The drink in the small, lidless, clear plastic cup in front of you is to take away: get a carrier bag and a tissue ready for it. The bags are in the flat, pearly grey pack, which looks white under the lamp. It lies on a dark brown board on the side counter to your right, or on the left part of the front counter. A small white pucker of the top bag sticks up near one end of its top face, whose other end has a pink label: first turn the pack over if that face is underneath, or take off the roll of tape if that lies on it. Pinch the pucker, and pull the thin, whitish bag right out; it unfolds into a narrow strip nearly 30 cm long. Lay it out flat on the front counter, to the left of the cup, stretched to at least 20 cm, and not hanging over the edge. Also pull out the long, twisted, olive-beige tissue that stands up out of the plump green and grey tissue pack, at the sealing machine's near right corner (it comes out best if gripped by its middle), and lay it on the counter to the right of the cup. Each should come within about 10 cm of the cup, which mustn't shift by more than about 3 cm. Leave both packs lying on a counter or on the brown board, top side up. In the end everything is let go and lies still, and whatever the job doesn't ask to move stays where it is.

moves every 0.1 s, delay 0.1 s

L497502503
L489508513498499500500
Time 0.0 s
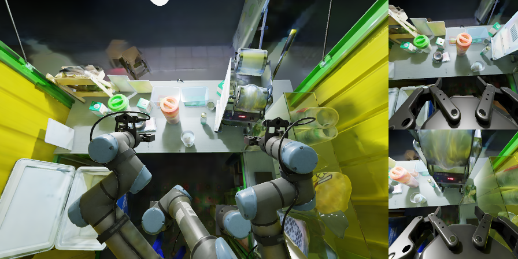C568 R570674310503587549600499494088 L437678316502588547600500496087

L477517527497499499500
L466529541495498499500
L459540551494498499500
L457554560492497499500
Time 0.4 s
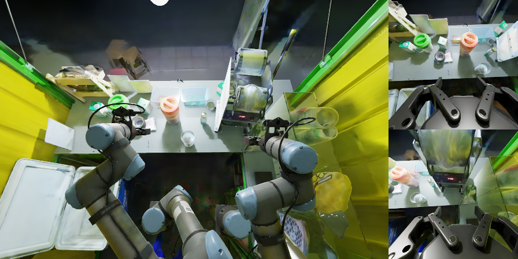C568 R570674310503587549600499494088 L427688329502591542600499498087

L458567564492497499500
L461580566492496499500
L467589563492496500500
L474595558491497500500
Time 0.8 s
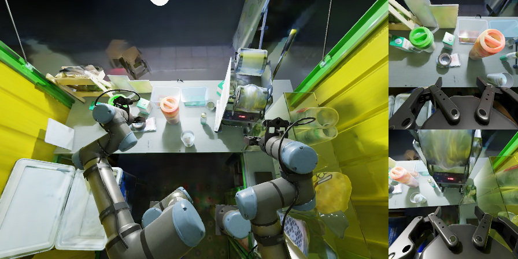C568 R570674310503587549600499494088 L414712350501594533600498502087

L482595549492497500500
L489591540493498500500
L495579530495498501500
L498562521496499501500
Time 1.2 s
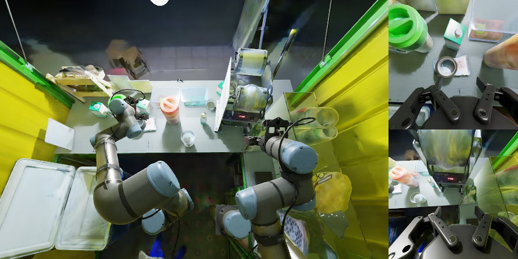C568 R570674310503587549600499494088 L408746368500597524600499506087

L499538512497499501500
L499517505
L500503502
hold
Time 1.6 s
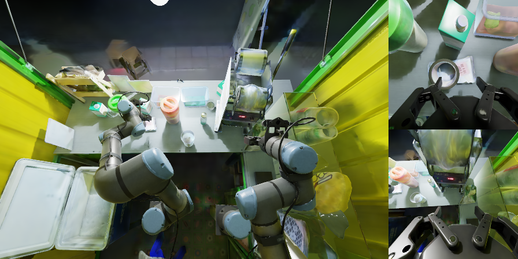C568 R570674310503587549600499494088 L408759372499598520600500507087

hold
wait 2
L500506502500500500460
L499512503500500500460
L499516504500500500460
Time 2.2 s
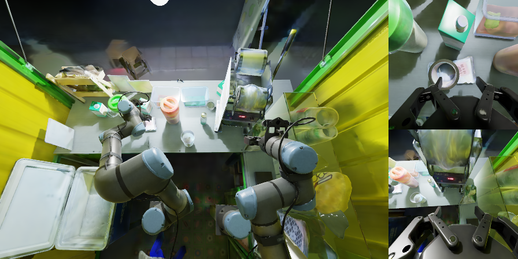C568 R570674310503587549600499494088 L408760373499598520600500507079

L500515503500500500474
L500513503500500500488
L500512502
L500511502
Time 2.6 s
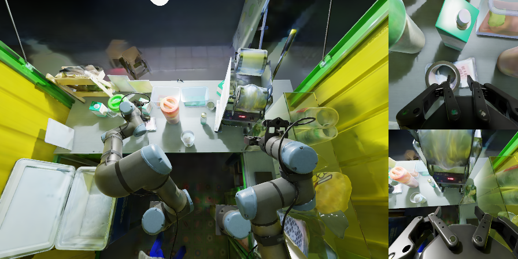C568 R570674310503587549600499494088 L407765374499598520600500507045

L500510502
L500507501
L500503500500500500460
L500501500500500500460
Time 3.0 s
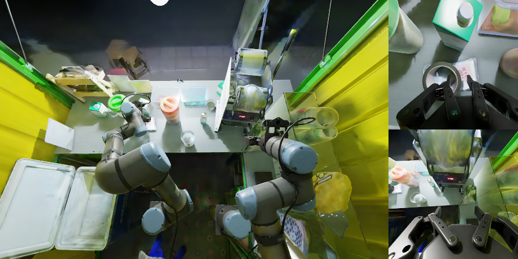C568 R570674310503587549600499494088 L407768375499598520600500507044

L500501499500500500460
L500501500500500500471
L500501500500500500486
L500500500500500500488
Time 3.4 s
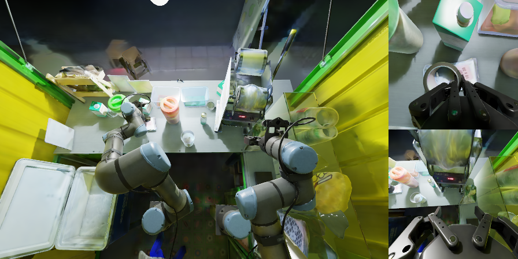C568 R570674310503587549600499494088 L407768375499598521600500507011

L500500500500500500488
L500500500500500500488
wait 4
L500494500
L500488500
L500483500
L500482500
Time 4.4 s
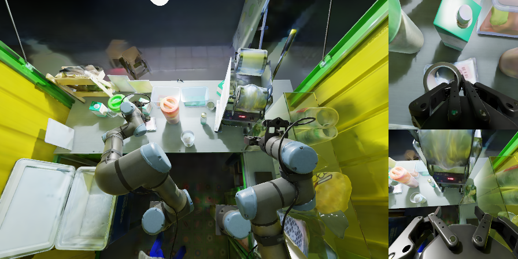C568 R570674310503587549600499494088 L407766374499598520600500507011

L500484501
L500489501
L499495501
L500498500
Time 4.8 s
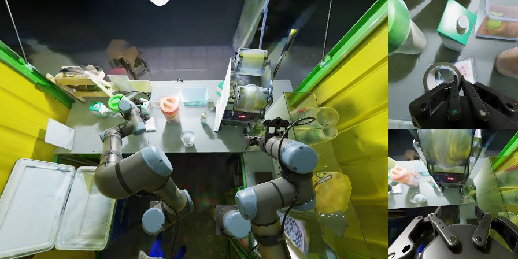C568 R570674310503587549600499494088 L407762374499598520600500507011

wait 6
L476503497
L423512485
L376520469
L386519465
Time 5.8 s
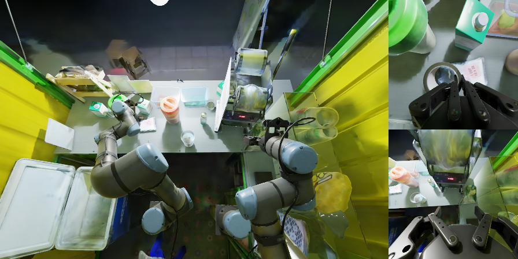C568 R570674310503587549600499494088 L391764371498598521600500507011

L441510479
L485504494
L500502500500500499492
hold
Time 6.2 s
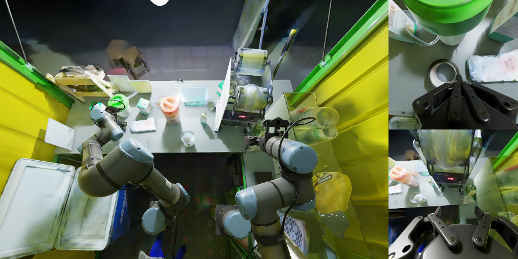C568 R570674310503587549600499494088 L369767365498598521600500507000

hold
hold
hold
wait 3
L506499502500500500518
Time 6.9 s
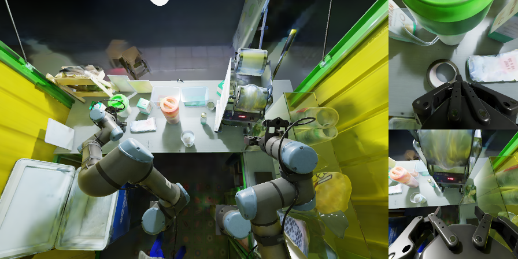C568 R570674310503587549600499494088 L369767365499598521600500507000

L512498504500499500518
L517497505500499500517
L516496504500499501505
L516497504
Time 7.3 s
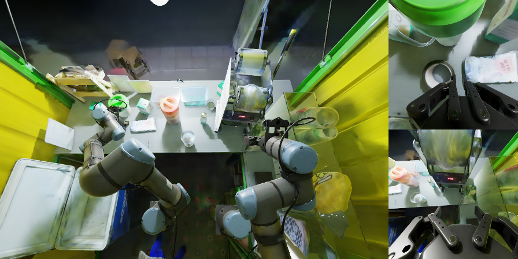C568 R570674310503587549600499494088 L373767366499598521600499508018

L516497504
L516497504
L513497504
L512499504499499500527
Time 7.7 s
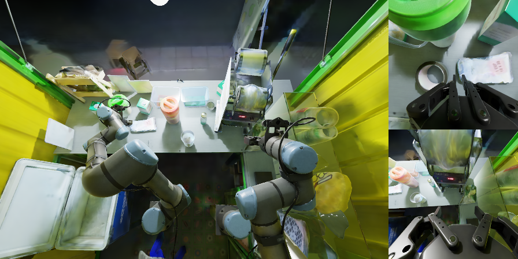C568 R570674310503587549600499494088 L378766367498598520600500508018

L511500504499499500527
L511501504499499500526
L510502504500499500514
L509503503
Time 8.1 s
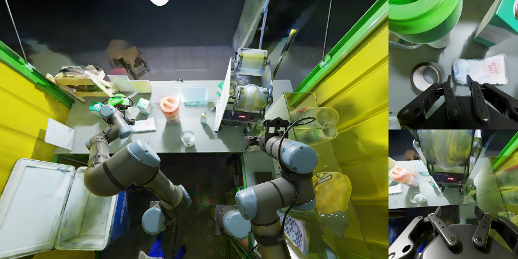C568 R570674310503587549600499494088 L382766369498598520600500509044

L508503502
L508502502
L507502502499499500500
L507502502
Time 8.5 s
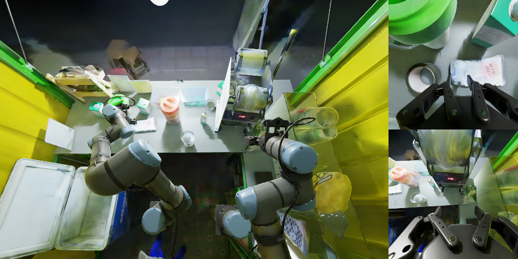C568 R570674310503587549600499494088 L385767370498598520600500510045

L506502502
L505501502
L504501502
L504501501
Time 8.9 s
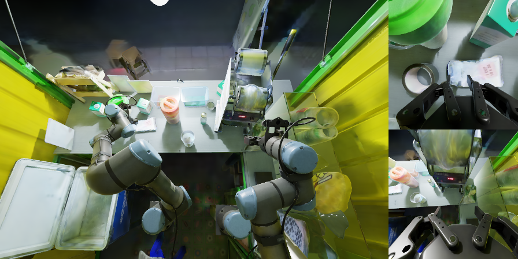C568 R570674310503587549600499494088 L387767370498598519599500511045

L504501501
L504501501500499500500
L504501501
L504501501
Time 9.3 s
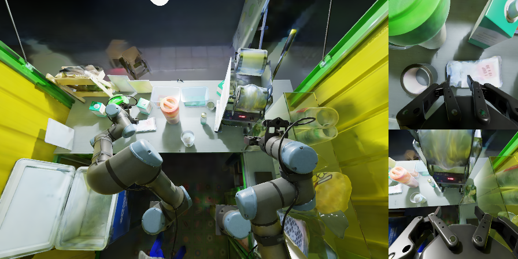C568 R570674310503587549600499494088 L388768371498598519599500511045

L503501501
L503501501
L503501501
L504501501
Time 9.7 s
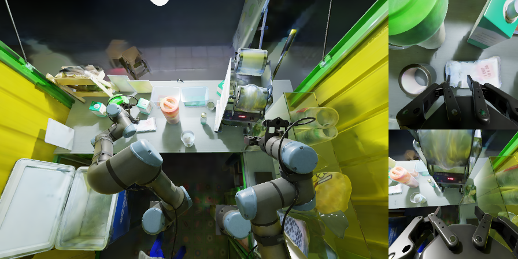C568 R570674310503587549600499494088 L389768371498598519599500511045

L504501501
L504501501
L503501501500499500500
L503501501
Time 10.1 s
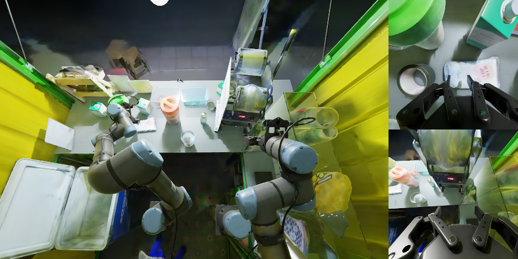C568 R570674310503587549600499494088 L390768371498598519599500512045

hold
hold
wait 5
L499506501
L499510502
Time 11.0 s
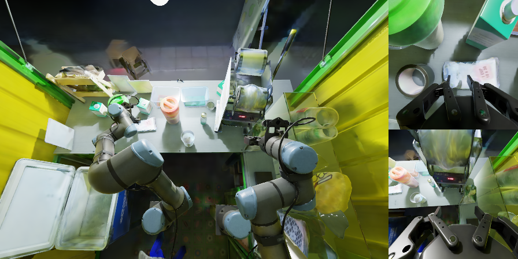C568 R570674310503587549600499494088 L390768372498598519599500512045

L499513502
L500511502
L500508501
L500506501
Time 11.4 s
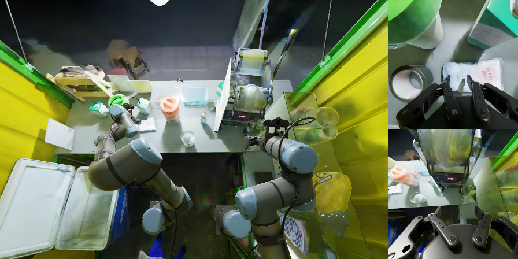C568 R570674310503587549600499494088 L390772372498598519599500512045

L500505500
L500506500
L500507500
L500505500500500500460
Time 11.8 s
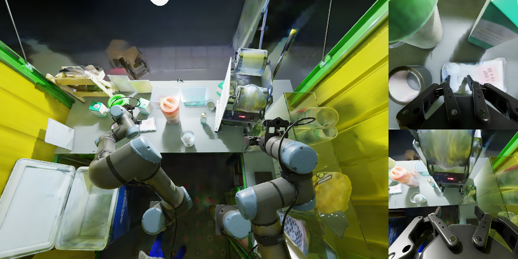C568 R570674310503587549600499494088 L390775372498598519599500512045

L500502500500500500460
L500500500500500500460
L500500500499500500471
L500500500500500500486
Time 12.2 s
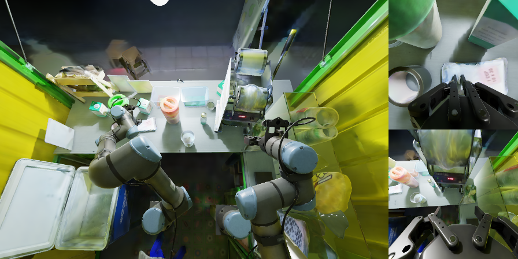C568 R570674310503587549600499494088 L390775372498598519599500512009

hold
hold
hold
hold
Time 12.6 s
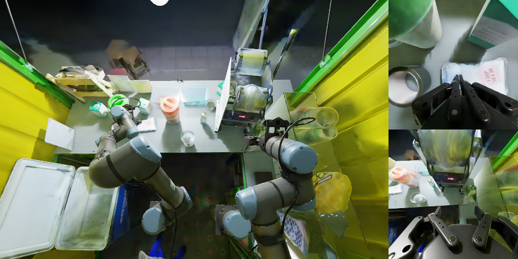C568 R570674310503587549600499494088 L390776372498598519599500512004

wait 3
L500493500
L500487500
L500483500
L500483500
L500489500
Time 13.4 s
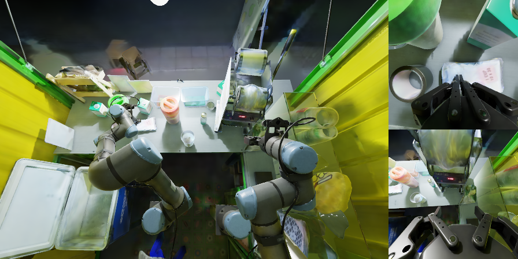C568 R570674310503587549600499494088 L390771372498598519599500512004

L500495500
hold
hold
hold
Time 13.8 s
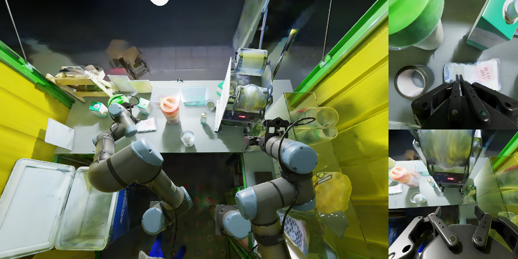C568 R570674310503587549600499494088 L390769372498598519599500512004

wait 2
L500492501
L500473501
L501445500
L504419497
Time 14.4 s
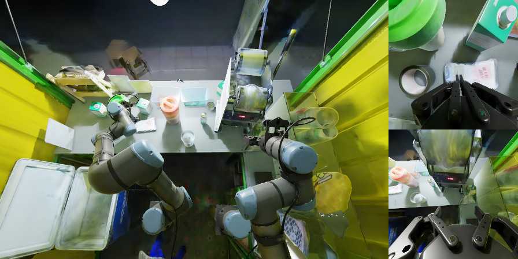C568 R570674310503587549600499494088 L390763372498598519599500512004

L509402491
L515394484
L520396477
L522406474
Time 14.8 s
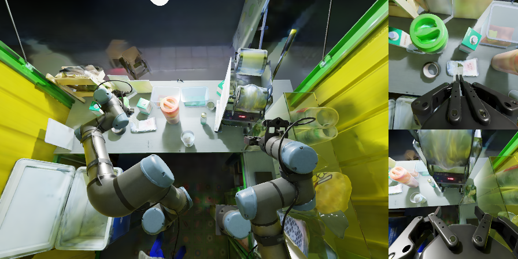C568 R570674310503587549600499494088 L394728368498598519599500512004

L521426474
L515453482
L507479491
L502495498
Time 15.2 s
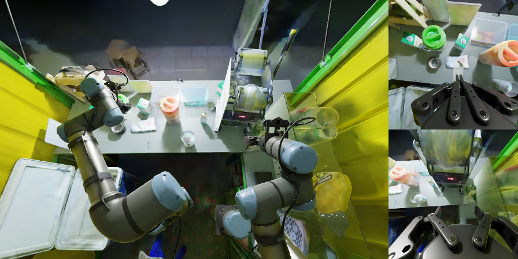C568 R570674310503587549600499494088 L400703360498598519599500512004

hold
hold
hold
hold
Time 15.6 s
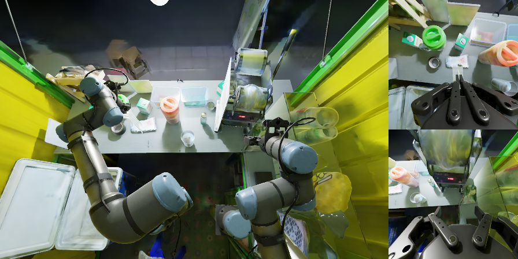C568 R570674310503587549600499494088 L400703360498598519599500512004

hold
hold
hold
hold
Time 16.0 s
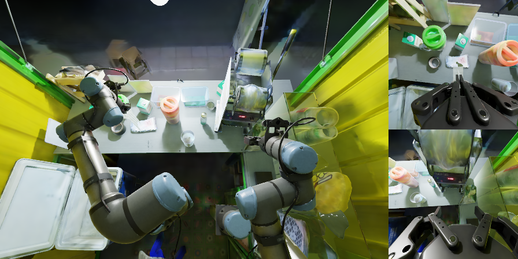C568 R570674310503587549600499494088 L400703360498598519599500512004

hold
hold
hold
hold
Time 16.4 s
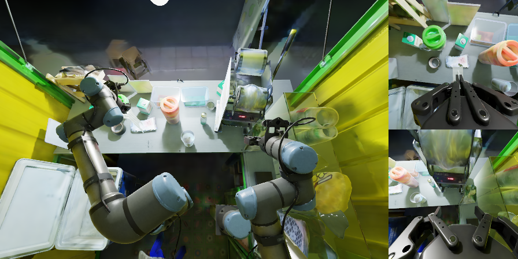C568 R570674310503587549600499494088 L400703360498598519599500512004

hold
hold
hold
hold
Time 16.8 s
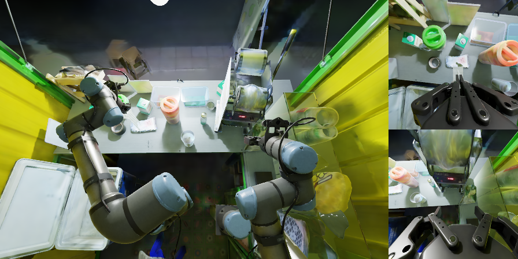C568 R570674310503587549600499494088 L400703360498598519599500512004

hold
hold
hold
hold
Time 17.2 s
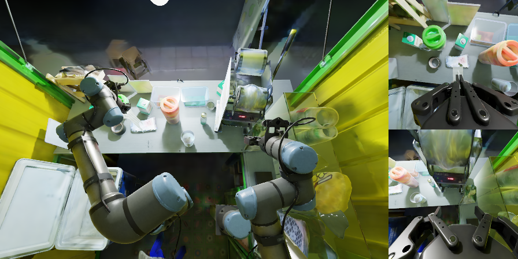C568 R570674310503587549600499494088 L400703360498598519599500512004

hold
hold
hold
hold
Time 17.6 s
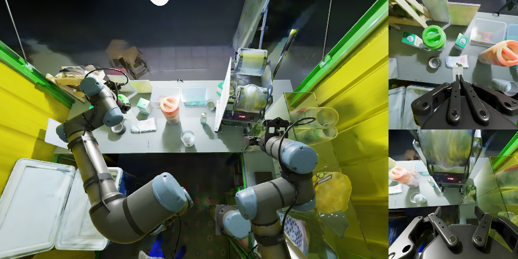C568 R570674310503587549600499494088 L400703360498598519599500512004

hold
hold
hold
hold
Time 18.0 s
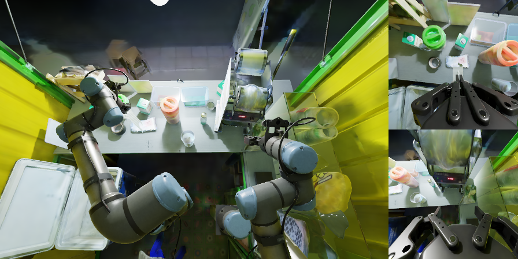C568 R570674310503587549600499494088 L400703360498598519599500512004

hold
hold
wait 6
L511501501499500500496
L539503501497502499496
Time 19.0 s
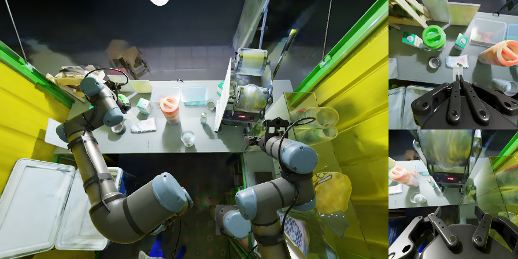C568 R570674310503587549600499494088 L400703360498598519599500512004

L577507497494504498496
L608510489492505497496
L622511478491506498496
L622511467491506499496
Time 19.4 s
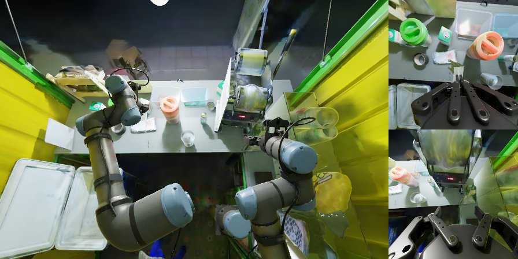C568 R570674310503587549600499494088 L430705357501599511600498508004

L608510461491506501496
L585508462492504502496
L553505473495503502496
L523502487
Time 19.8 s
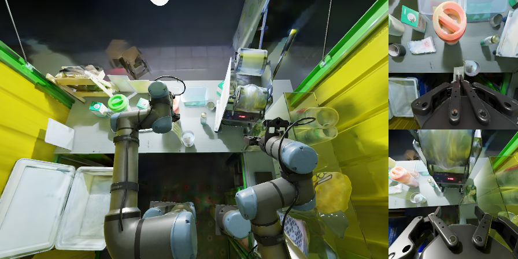C568 R570674310503587549600499494088 L467709343500600501600500501004

L504501497
hold
hold
hold
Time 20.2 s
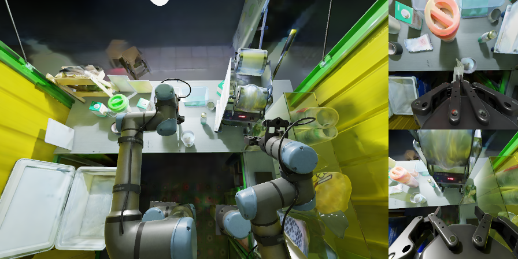C568 R570674310503587549600499494088 L470709341500600500600500500004

L482510501
L451529500
L440536498
L462523498
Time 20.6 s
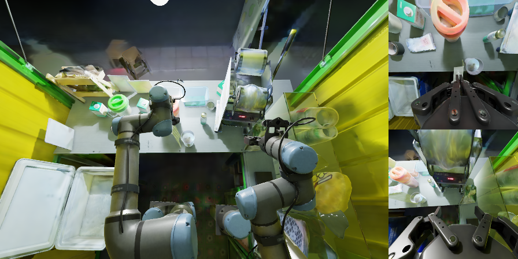C568 R570674310503587549600499494088 L456717341500600500600500500004

L489506499
hold
hold
hold
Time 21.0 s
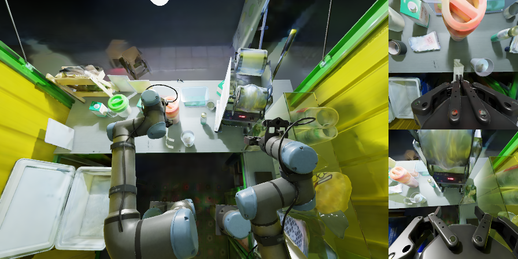C568 R570674310503587549600499494088 L454719341500600500600500500004

hold
L494506503
L476524511
L452549518
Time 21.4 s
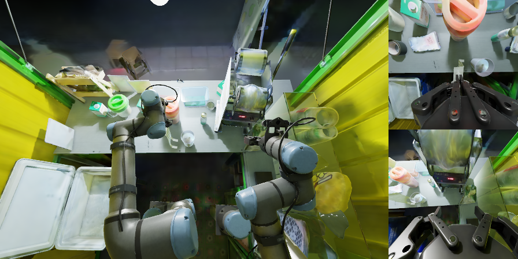C568 R570674310503587549600499494088 L452720342500600500600500500004

L429571519
L416584512
L411591501
L415589489
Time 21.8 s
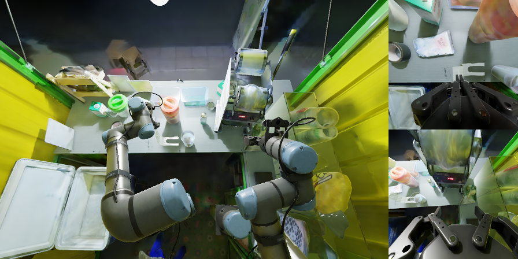C568 R570674310503587549600499494088 L426746348499600500600501500004

L426580481
L444563479
L466540484
L486518492
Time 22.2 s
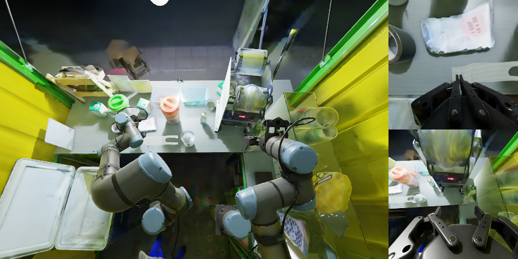C568 R570674310503587549600499494088 L401773342499600500600501500004

L497505498
hold
hold
hold
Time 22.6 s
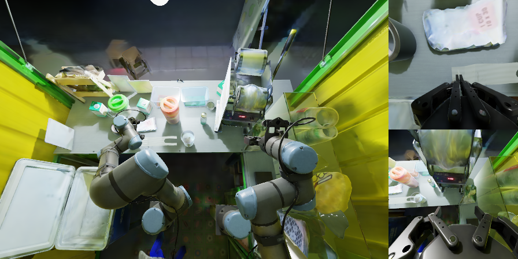C568 R570674310503587549600499494088 L399776341500600500600500500004

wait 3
L500499500500500500526
L500498500500500500526
L500498500500500500525
L499498500500500500514
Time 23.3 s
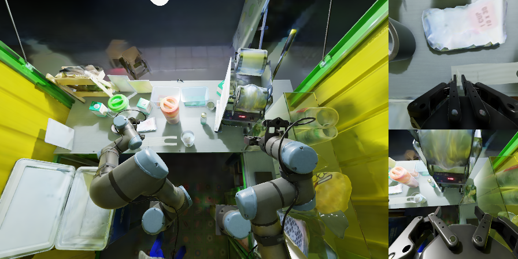C568 R570674310503587549600499494088 L399776341500600500600500500021

L499498500
L499498501
hold
hold
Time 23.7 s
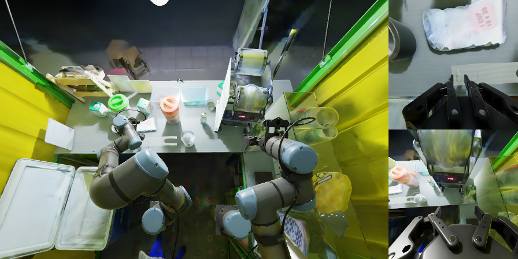C568 R570674310503587549600499494088 L399775341500600500600500500030

hold
L500491500
L498468500
L497439499
L498421496
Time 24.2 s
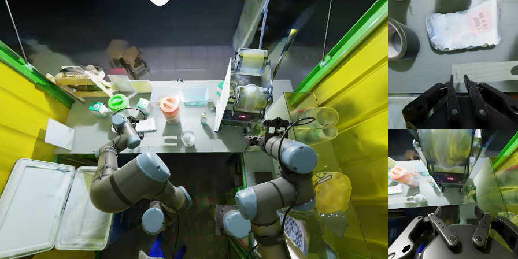C568 R570674310503587549600499494088 L398765341500600499600500500030

L501422492
L502444492
L501474495
L500494499
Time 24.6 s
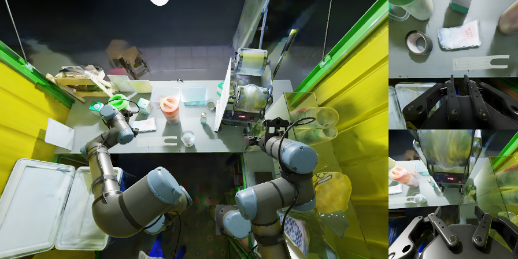C568 R570674310503587549600499494088 L399744339500600500600500500030

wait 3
R501502501
R502509505500499501500
R505520510501498502500
R509531514502497502500
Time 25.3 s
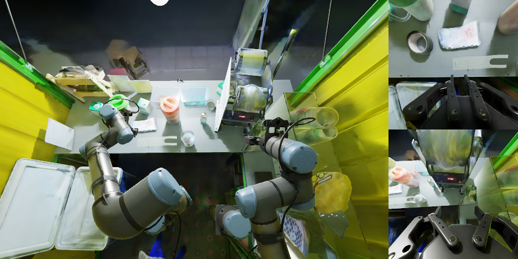C568 R570675311502587550600500495088 L399743339500600500600500500030

R514539515503497503500
R519545514504496503500
R524549511505496503500
R528551507506495502500
